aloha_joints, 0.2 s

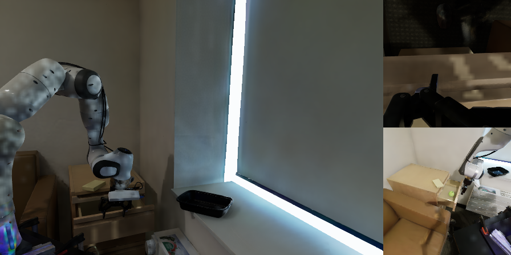R joints 0 49 6 -118 36 165 -87, 532 55 -76, 0 22 -98, -81 58 13, 89. Camera -371 -820 530, 88 45 -13, 46 -89 2
[-0.009, 0.857, 0.096, -2.061, 0.625, 2.881, -1.521, 1.00]

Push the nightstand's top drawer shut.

[0.002, 0.920, 0.129, -1.975, 0.655, 2.915, -1.501, 1.00]
